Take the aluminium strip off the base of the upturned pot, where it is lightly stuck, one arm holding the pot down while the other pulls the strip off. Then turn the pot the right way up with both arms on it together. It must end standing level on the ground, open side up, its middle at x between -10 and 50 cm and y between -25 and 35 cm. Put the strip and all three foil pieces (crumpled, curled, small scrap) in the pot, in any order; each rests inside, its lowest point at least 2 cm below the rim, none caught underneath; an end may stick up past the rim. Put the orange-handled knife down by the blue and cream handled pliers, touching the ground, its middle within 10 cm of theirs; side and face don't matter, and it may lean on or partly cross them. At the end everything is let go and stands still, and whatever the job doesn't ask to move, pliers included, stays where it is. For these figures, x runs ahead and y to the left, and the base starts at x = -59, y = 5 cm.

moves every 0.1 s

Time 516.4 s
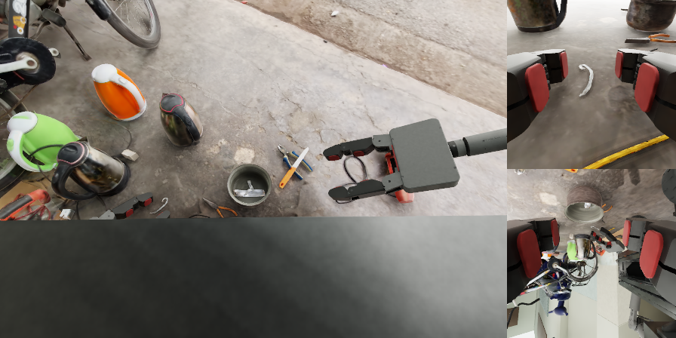C566 R556667319415553500499499400106e664571262 L405720309563537568572505430080e366621218 E500565

hold
L500500500500500500510
hold
hold
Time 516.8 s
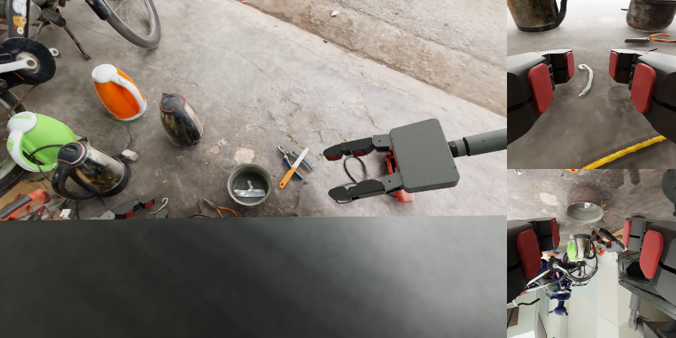C566 R556667319415553500499499400106e664571262 L405720309563537568572504430077e366621218 E500565

L500500500500500500514
hold
hold
L500501500500500500516
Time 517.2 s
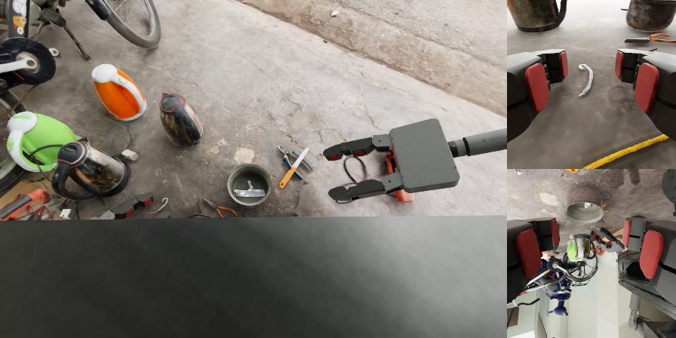C566 R556667319415553500499499400106e664571262 L405720309564537568572505430088e366621218 E500565

hold
L500500500500500500507
L500500500500500500509
hold
